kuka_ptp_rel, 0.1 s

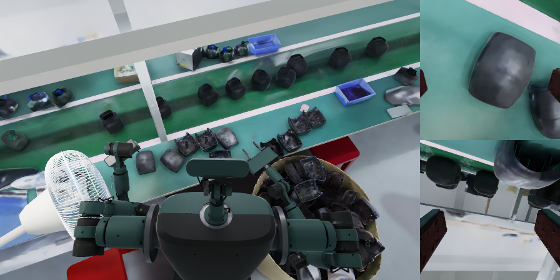R joints 117 -92 64 86 26 -14 -41, 487 -190 90, 83 52 -20, -55 80 -24, 62. L joints -124 -99 100 -130 14 124 -43, 404 425 144, 30 2 -95, 63 -76 19, 86. Camera -103 18 1305, 46 0 -89, 2 -100 0

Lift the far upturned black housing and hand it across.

R: PTP_REL {A1 0.87, A2 -1.76, A3 0.70, A4 -0.72, A5 -1.70, A6 -1.96, A7 -5.86}
R: GRIP(61.9)
